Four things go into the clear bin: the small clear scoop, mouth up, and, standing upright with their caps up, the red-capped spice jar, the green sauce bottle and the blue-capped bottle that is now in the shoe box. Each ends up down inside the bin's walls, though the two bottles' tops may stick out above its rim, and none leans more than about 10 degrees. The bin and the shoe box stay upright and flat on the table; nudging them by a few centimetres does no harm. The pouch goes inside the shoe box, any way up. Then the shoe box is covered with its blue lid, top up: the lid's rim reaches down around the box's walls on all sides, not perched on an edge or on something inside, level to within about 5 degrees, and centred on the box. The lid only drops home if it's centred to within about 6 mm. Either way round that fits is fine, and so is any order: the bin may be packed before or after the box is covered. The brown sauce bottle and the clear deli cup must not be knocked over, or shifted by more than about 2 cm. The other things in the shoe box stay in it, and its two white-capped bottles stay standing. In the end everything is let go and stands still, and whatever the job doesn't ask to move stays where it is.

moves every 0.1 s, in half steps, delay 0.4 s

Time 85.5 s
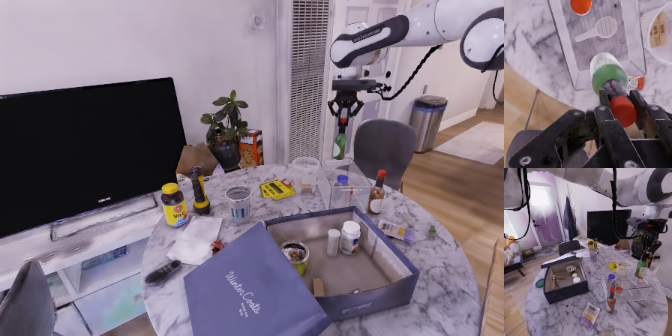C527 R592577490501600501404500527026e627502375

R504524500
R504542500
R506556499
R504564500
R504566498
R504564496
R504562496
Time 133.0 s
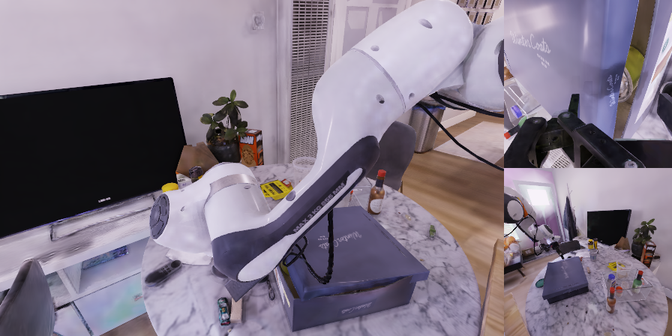C527 R513615364556569547428568485076e579508329

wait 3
R504508502
R510516503
R517524504
R523532506
R519536508
R515536508
R509534507
R507532505
R505524506
R505518506
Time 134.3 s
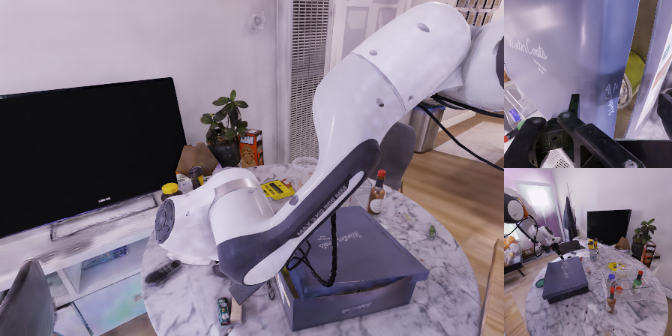C527 R515618364556569546428568485076e579509330

R503514506
R503514506
R497514506
R493514507
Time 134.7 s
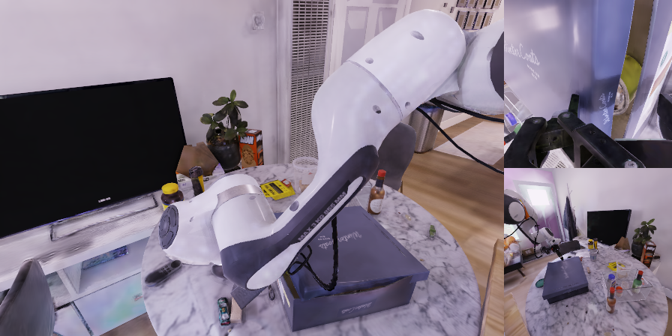C527 R516621364556569546428568485076e579510330

R485514506
R477514507
R468516505
R464516504
R462518502
R460518502
R462518502
R464520502
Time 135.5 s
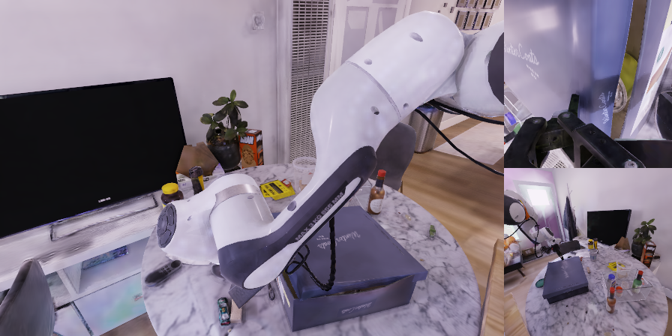C527 R514621365556569546428568486076e578511330

R470520501
R480514502
R487496505500496496500
R489480507500496496500
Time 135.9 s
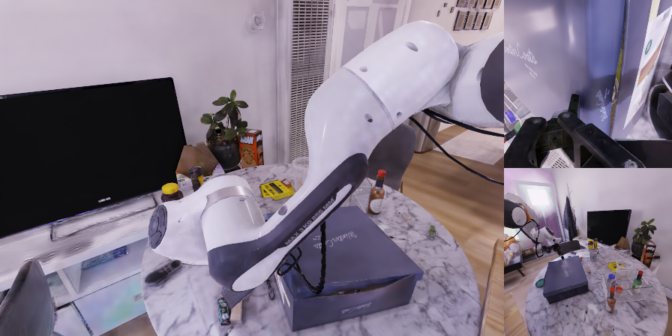C527 R511621365556569546427567487076e577514329

R489452507501496494500
R489430505501496494500
R490412501499496492500
R492402499499494492500
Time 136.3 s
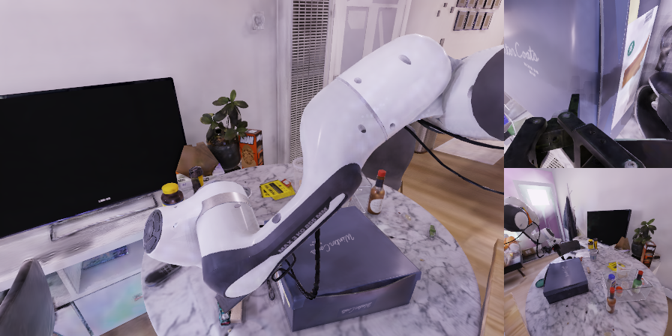C527 R508623364555570546426566487076e575517328

R496414498499496492500
R502430498497496494500
R506454497497498492500
R510472499497498492500
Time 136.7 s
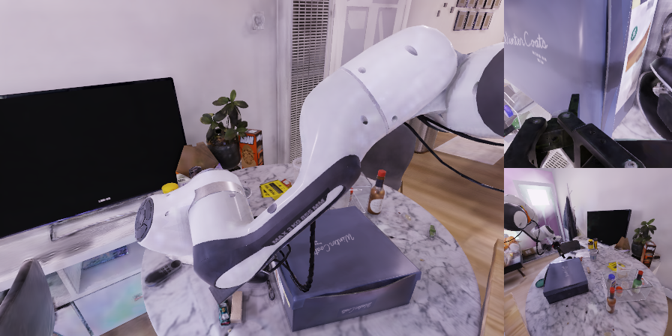C527 R505616365554570546426566488076e575516327

R512484499497498492500
R510488499499496492500
R510488499499496492500
R510488499499496492500
